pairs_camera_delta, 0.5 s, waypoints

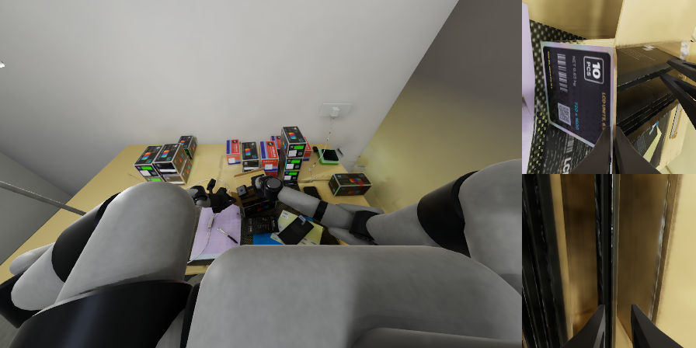R -11 88 737, -13 42 90, -34 -87 35, 16. L -126 123 681, 65 14 75, 61 -69 -39, 2. Base. Camera 701, 0 -69 -72

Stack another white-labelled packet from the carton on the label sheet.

R: position x=+2 y=+3 z=+5 rotation rx=-0.2 ry=+0.4 rz=-0.4 grip=+1 | L: grip=-1 | base forward=+0 left=+0 turn_left=+0.0
